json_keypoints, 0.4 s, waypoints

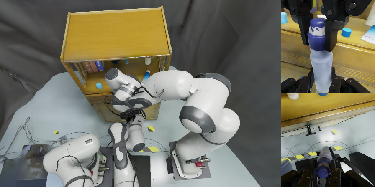R 325 53 68, 2 -14 -99, -25 -96 13, 31. L 327 42 -13, 90 12 -43, 20 -97 14, 35. Camera -138 -15 1081, 46 -2 -89, -8 -100 -2
{"right": {"points": [322.7, 70.0, 187.1, 331.8, 77.6, 65.0, 319.1, 28.7, 71.7]}, "left": {"points": [219.3, 27.4, 38.3, 332.4, 15.1, -8.9, 321.5, 68.7, -16.5]}}

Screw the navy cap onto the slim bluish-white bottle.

{"right": {"points": [325.4, 68.7, 187.9, 330.3, 62.3, 67.8, 324.0, 43.2, 70.2]}, "left": {"points": [220.1, 27.6, 39.2, 329.7, 32.1, -10.6, 325.7, 51.9, -13.4]}}
